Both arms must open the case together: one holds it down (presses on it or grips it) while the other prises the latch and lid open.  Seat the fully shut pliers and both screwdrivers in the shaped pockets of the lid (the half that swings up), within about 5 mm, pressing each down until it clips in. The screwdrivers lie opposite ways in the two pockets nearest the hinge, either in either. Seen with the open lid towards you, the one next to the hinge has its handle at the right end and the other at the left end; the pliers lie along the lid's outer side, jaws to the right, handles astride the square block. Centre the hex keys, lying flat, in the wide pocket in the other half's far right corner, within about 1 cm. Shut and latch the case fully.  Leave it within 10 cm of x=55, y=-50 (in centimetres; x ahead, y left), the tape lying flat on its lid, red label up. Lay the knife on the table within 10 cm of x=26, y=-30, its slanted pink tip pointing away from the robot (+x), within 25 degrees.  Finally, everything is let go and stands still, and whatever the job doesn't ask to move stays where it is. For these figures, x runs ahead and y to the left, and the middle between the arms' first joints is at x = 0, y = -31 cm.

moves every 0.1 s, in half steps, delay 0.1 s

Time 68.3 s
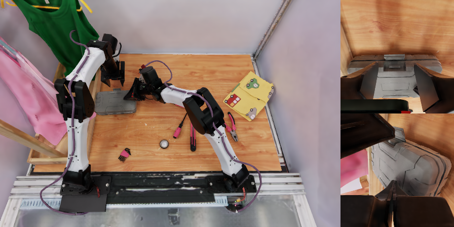C562 R448696380416546528551584515000 L434696397497598522600502507062

R527584483484504476500
R528586484484504476500
R527584483484504476500
R519556488489502484500 L498508496
R510526495494502491500 L498518496
R504504498498500496500 L496526495498498499500
R520490486492500483500 L495528497
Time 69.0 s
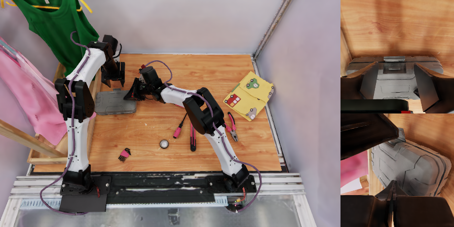C562 R448696380416546528551584515000 L434698397496598521600502507062

R537476473486498468500 L495528501
R563476489485498470500 L493532503
R585476507491498476500 L495530504505496499500
R577474516497498486500 L496518507505496499500
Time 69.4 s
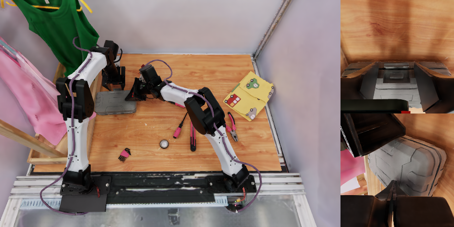C562 R451696378420554525558581511000 L433705395496598519600502508062

R584472535500498493500 L498504508505498499500
R586470543 L499490509505498499500
R572470532 L500490504505498499500
R575468538 L501490503504498498466
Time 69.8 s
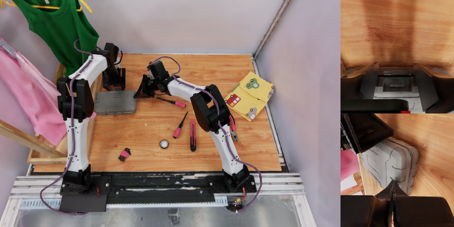C562 R460697382422558524561579509000 L432707396496598520600502508062

R569456540507494504500 L499490502503498499466
R551448531509490508500 L499486502503498499475
R549446504511498509500 L496486500503498499490
R547446480511506509500 L497486501503498499490
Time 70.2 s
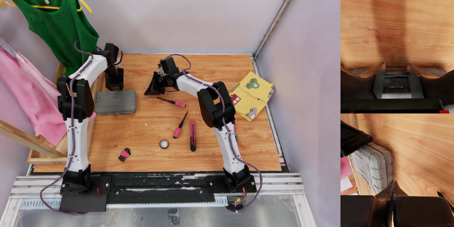C562 R474700389426562525565576505000 L433708396497598521600501508039

R551448454511514509500 L519486495503498499490
R554436453514520511500 L543486491
R551420470521526512500 L567488487502504501490
R550420479522528513500 L585492484500510500490
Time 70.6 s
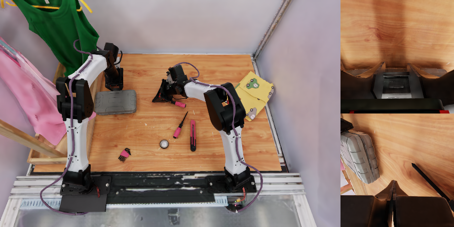C562 R484703379429565527567574498000 L433707396497598521600501509039

R554428484521530512500 L599496480500520500490
R559438484519532511500 L600496479500524500490
R561446481517532510500 L591496481500526500490
R560448478517532510500 L588496483500528500490
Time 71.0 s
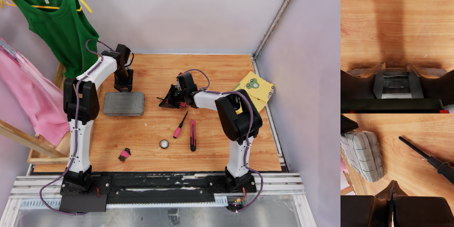C562 R494701371433564538566575492000 L446706393499598522600501500039

R558448477516532512500 L588496483500530500490
R559448480516534512500 L591496485500534500490
R559450480515534509500 L594498484498536499490
R560454478515534509500 L593506482497536501490
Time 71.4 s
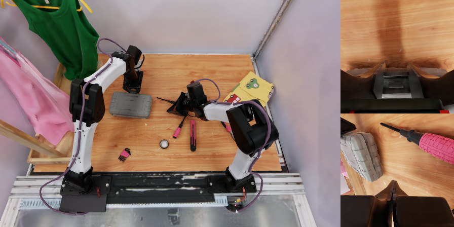C562 R504701363439563548565575484000 L458704392502597524599501487039

R561456476514534508500 L592518479493536503490
R564460476514534508500 L590530475491536504490
R537474492514528508500 L590538471488536504490
R510484511512520507500 L585540468488534504490
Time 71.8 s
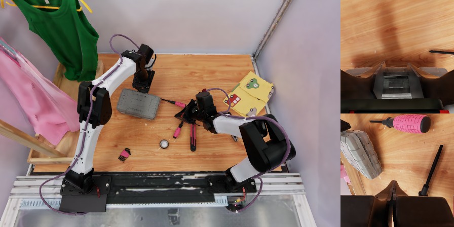C562 R514699356447562557562575476000 L471701391506596527596502472039

R492486521511514509500 L563536470488526504490
R483490525509508508500 L554534472488524504490
R476492520508504507500 L547534472487522506490
R472494518508502507500 L548534475490522505490
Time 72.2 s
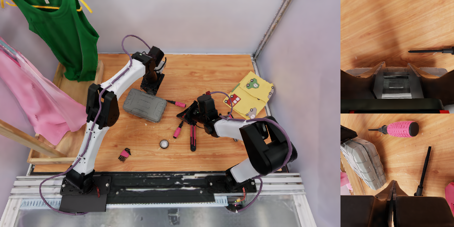C562 R515701357451561562560576473000 L480701389509596526592501461039

R471490520508502507500 L545536476490520505490
R476478520509502508500 L535536472490516505490
R476472525512502507500 L523534477490512505490
R474470527514502508500 L514536481490508505490
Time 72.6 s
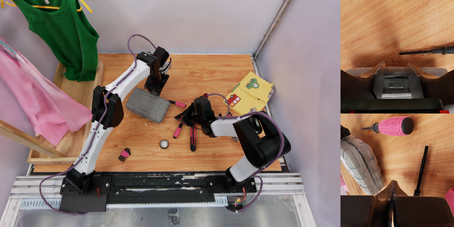C562 R514705357451563561560575472000 L485701388511596525590502455039

R471472529512500507500 L510536483490508505490
R470474531511500509500 L510536483490508505490
R469470532511500509500 L509536485490508505490
R469466532513502510500 L508534484490506505490
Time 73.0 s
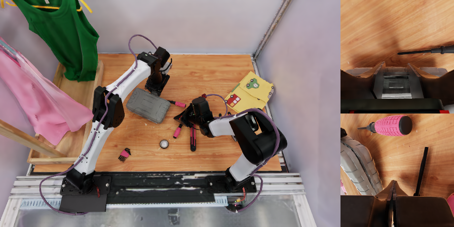C562 R512707357452563561561574471000 L486702388511596524589501455039

R472462530513502510500 L506524483492506505490
R476458528513502510500 L503508488
R479458527513500510500 L499496497
R481458528513500510500 L497494501
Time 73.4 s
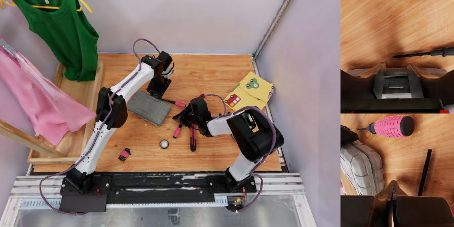C562 R511708358452563561561574471000 L487707386509598519588502452039

R479458527513500510500 L496494502
R481462524512500507500 L496494502
R487474513509500505500 L496494502
R493486503 L496494502
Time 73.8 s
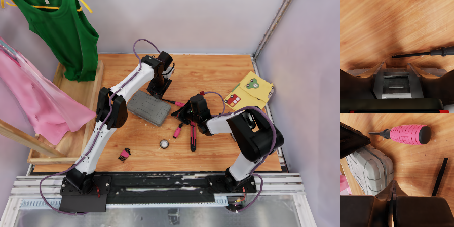C562 R509704361450559564558577474000 L487707385509598519587502451039

R500494500 L499494502
R503496499 L501492503
R503496499 L502490504
R503496499 L502490504
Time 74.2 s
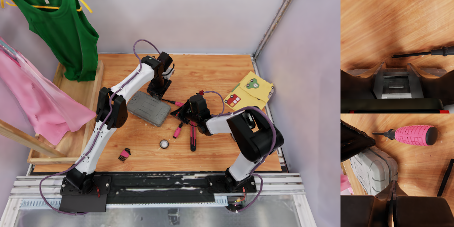C562 R508703361450558564558578475000 L487707385509598518587501451039

R501496498 L502490504
L502490504
L502488504
R502504497 L504488505
R502506497 L504490505
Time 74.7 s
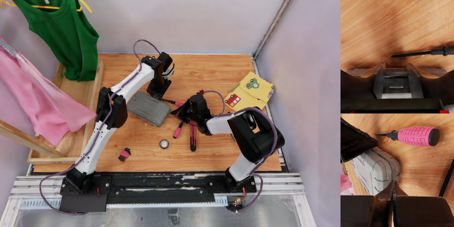C562 R508702362450557565557578476000 L487707385509598518587501451039

R502506497 L503492507
R502506497 L501496505
R502506497 L502496504
R502504497 L502496504
R502504497 L502498504
R502506497 L502498504
R502504497 L502496504
R502504497 L502498504
R497512498 L502498504
R493518500 L502498504
R489524503 L502498504
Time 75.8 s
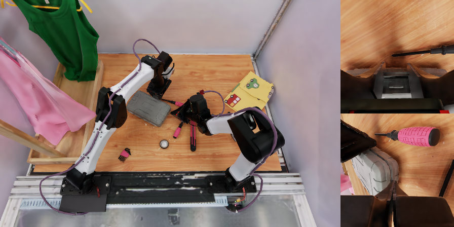C562 R508702362450557565557578476000 L487706385509598519587501451039

R485532505 L501498503
R484530507 L503498502
R481518512 L505498499
R477494519504500505500 L508498498
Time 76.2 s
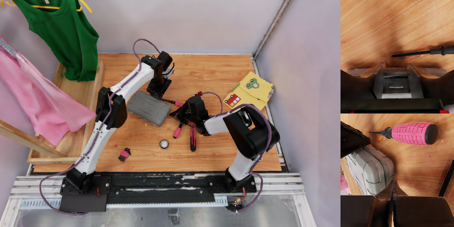C562 R507706361450558564558577476000 L487706385509598519587501451039

R474476527508500510500 L507498497
R471464532512498512500 L505498499
R469460532513498513500 L504500498
R470458531513498513500 L505502496
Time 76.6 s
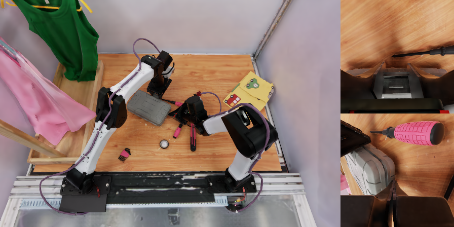C562 R506706362449557564558578477000 L487706386509597520587502451039

R470454533513498513500 L504504493
R470450533515498514500 L504504493
R470446533515498514500 L504506493
R469442532515498514500 L505506491
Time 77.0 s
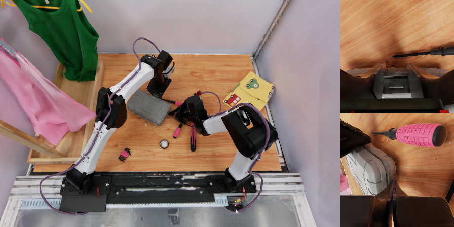C562 R506705362449557565558578477000 L487705386509597521587503452039

R469438532515498514500 L505506491
R468434534517498515500 L505506491
R468430534517498515500 L505506491
R468426534518498516500 L505506491
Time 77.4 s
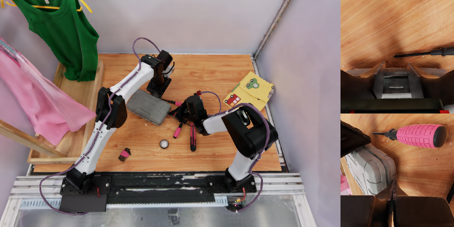C562 R506705362449557565558578476000 L487705386509597522587503452039

R468420534517498518500 L505506491
R468416534518498516500 L505506491
R468414534518498516500 L505508491
R468412534518498516500 L505510491
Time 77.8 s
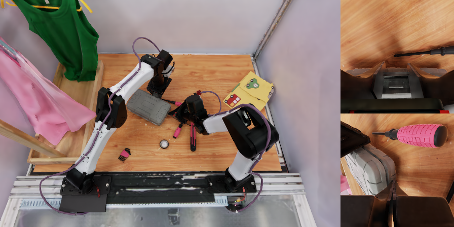C562 R506705362450558564558578476000 L487705386509597522587503452039

R467410536519496519500 L502510492
R464404537521496520500 L500510496
R463400538523496521500 L498510496
R455398531523492521500 L493510500
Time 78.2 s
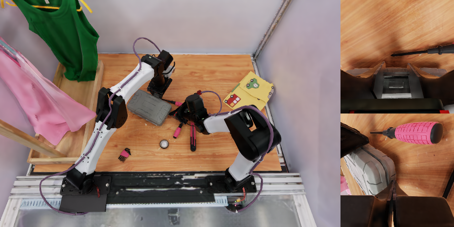C562 R507704361451560563559576474000 L488705386510597521587502451039

R449398525521488520500 L488510504
R444398520522484518500 L487510506
R440398518522482518500 L487510506
R440400515522480518500 L487510506
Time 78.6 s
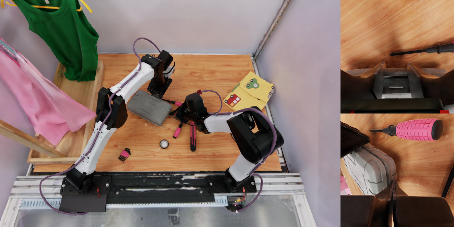C562 R506703360451562561561575473000 L488705385510597520587501451039

R438404514519480519500 L490510505
R442414511517480518500 L491510506
R439416508516480519500 L493508508
R443416510516480519500 L495502509
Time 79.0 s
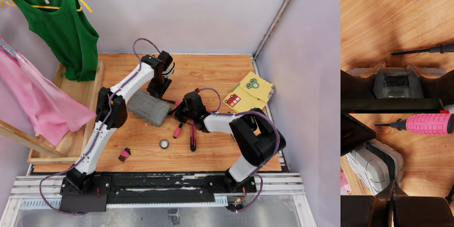C562 R505701359450563560563574475000 L487705385509598519587502451039

R444418511518482520500 L495502509
R446420512518482520500 L498502508
R448424513518484520500 L500500507
R450424514516484519500 L502500508
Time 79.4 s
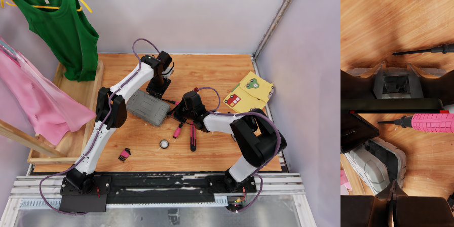C562 R504700359449563559563574476000 L486706385508598519588502452039

R451424515516484519500 L502498508
R454428514516486519500 L502500508
R465442511515490518500 L506500501
R476458509511494513500 L510500495
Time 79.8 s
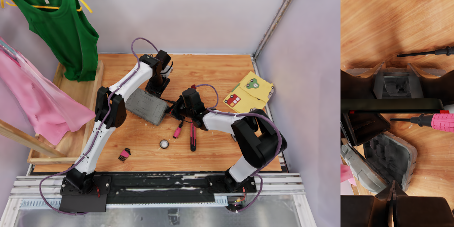C562 R500696360445560558562576481000 L485706387509598520588502452039

R484468511510498511500 L509500494
R488476512506500509500 L507500492
R492482509506500506500 L506500494
R498490508 L503500495
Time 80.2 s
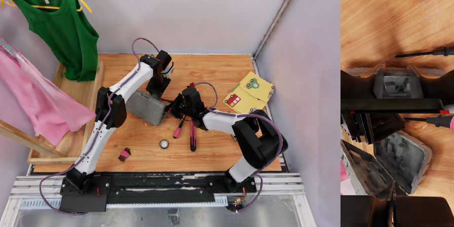C562 R497691360440554559558580486000 L486706386509597520587502451039

R503502502
R507512500 L495500501
R509518496494504494500 L495500501
R509518496494504494500 L495500501
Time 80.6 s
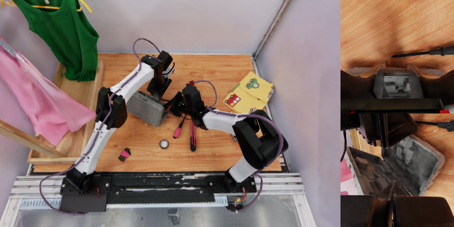C562 R496688362438550560556582489000 L487706386509597520587502451039

R509518496494504494500 L495500501
R509518496494504494500 L495500501
R509516496494504494500 L495500501
R508516495494502494500 L495500501
R508516495495502497500 L495500501
R507512497 L495500501
R505508499 L496500500
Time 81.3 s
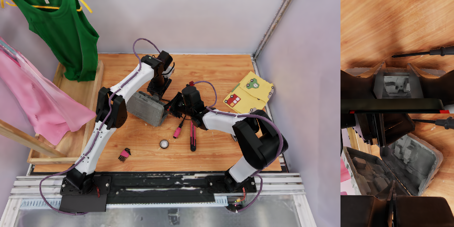C562 R496689361438552559556582487000 L487706386509597520588502452039

R505508499
R505508499
R490492482498492496500
R473476463498484496500
R459466445498478496500
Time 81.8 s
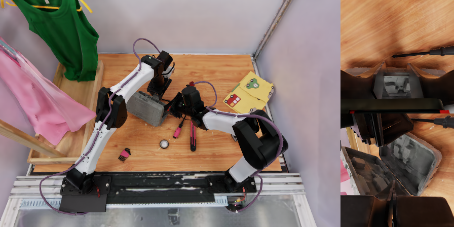C562 R496690361439553559557581486000 L487706386509597520588502452039

R446458435499474497500
R441462431499476495500 L498496499
R440472429498480492500 L498492499
R445488429496488488500 L498490499
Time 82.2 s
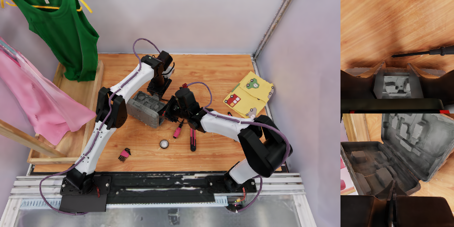C562 R489686351435557551561579490000 L487706385509598520587502451039

R450502428492494486500 L500490500
R456520434489500484500 L499496502
R459530440487504483500
R458540446486508480500 L501504503
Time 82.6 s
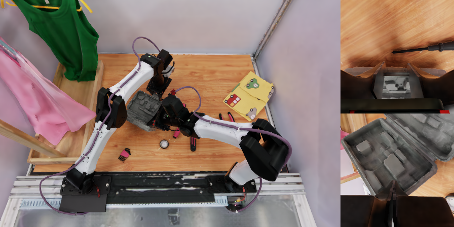C562 R480685338435562544566575492000 L487704385509598520587502451039

R454552449485512479500 L501506503
R456572457484514476500 L501506503
R463580464484516476500 L501506503
R471568478488516481500 L501506503
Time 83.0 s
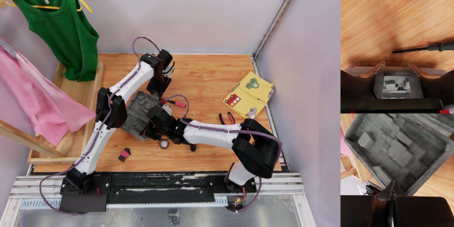C562 R473691328442570541573568487000 L487704385509598520587502451039

R477556488491514488500 L501504503
R482546496494512491500 L501504503
R487546499495510490500 L501504503
R487538502495508492500 L501504503
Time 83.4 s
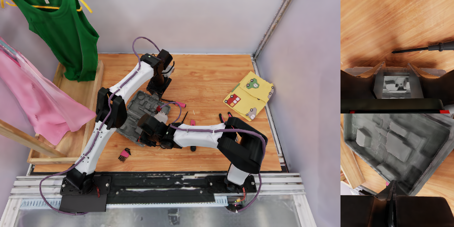C562 R470699325449576540576562480000 L487704385509598520587502451039

R489534503497506493500 L501504503
R492530502499504495500 L502504504
R493532503499504495500
R493534503
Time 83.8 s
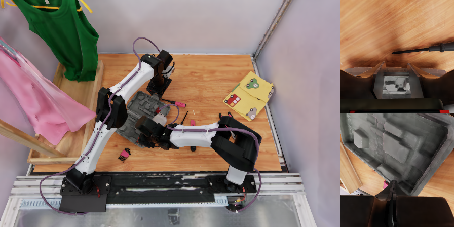C562 R469702325451578540577560477000 L487705385509598519587502451039

R493534503 L502496504
R493532503 L502492504
R496534502 L502492504
R500534500499500495500 L502492504
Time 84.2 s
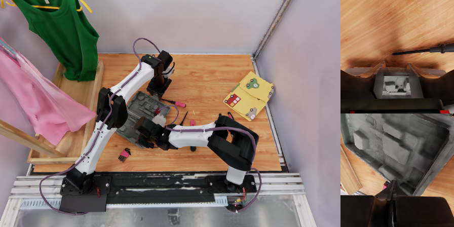C562 R468703325451577541576561477000 L487705385508598519587502451039

R504534498498500492500 L502492504
R505534496498500492500 L501494503
R506534494496498491500 L502494501
R506534494496498491500
